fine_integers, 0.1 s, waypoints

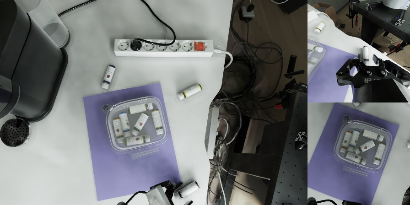R 416 141 21, -50 -53 -69, -73 68 0, 56. Camera 537 54 798, 6 -19 -98, -95 -31 0
41581,14079,2120,9396,-21692,4046,5594

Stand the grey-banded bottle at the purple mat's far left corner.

41557,14071,2152,9483,-21694,4061,5598
